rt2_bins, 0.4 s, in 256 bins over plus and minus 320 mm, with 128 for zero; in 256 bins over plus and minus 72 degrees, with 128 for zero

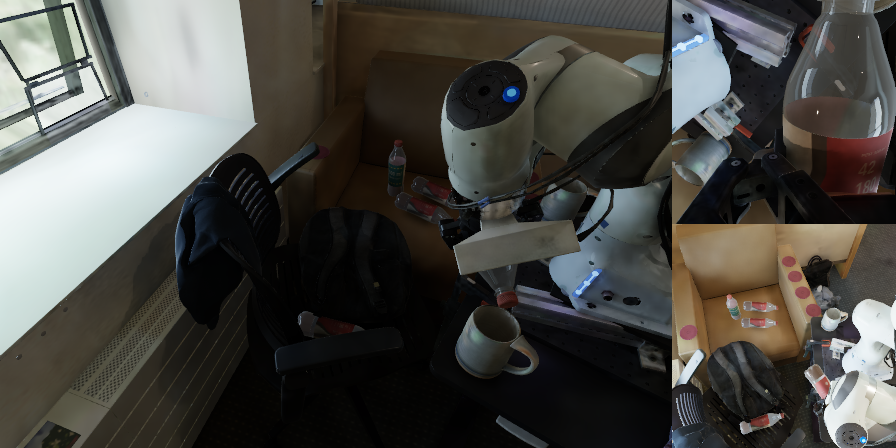R 171 159 157, -10 -49 -86, 79 48 -37, 62. Camera 119 683 588, 43 -63 -65, -82 -57 1

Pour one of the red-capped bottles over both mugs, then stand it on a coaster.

0 131 124 127 127 129 128 191
